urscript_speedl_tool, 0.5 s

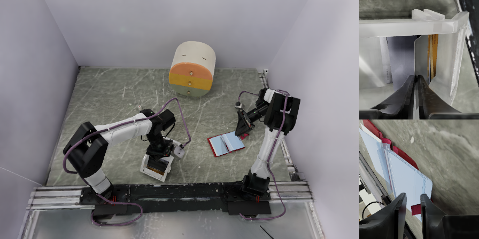R 333 917 476, -75 61 -27, 57 80 19, 18. L -55 866 313, 29 89 -36, -37 -24 -90, 3. Camera 938, 4 86 51, 100 -4 0

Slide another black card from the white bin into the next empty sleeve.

speedl(in_tool([0.000, 0.000, 0.000, 0.00, 0.00, 0.00]), a=5) # right
rq_move(201) # right
speedl(in_tool([0.003, 0.020, -0.003, 0.01, 0.01, 0.00]), a=5) # left
rq_move(255) # left
